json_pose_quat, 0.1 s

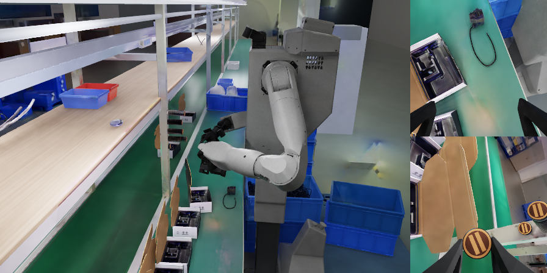R 377 -100 292, 49 81 -33, 58 -2 81, 28. L 272 156 251, -15 -60 -79, -97 25 -1, 82. Camera 101 1728 1019, 13 -93 -34, -99 -14 0
{"right": {"position": [0.377, -0.100, 0.292], "rotation": [0.004, 0.417, 0.702, 0.578], "gripper": 0.028}, "left": {"position": [0.272, 0.156, 0.251], "rotation": [0.256, 0.578, -0.747, 0.203], "gripper": 0.082}}

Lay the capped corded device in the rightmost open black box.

{"right": {"position": [0.371, -0.112, 0.280], "rotation": [-0.055, 0.445, 0.705, 0.550], "gripper": 0.023}, "left": {"position": [0.274, 0.137, 0.241], "rotation": [0.250, 0.531, -0.788, 0.187]}}
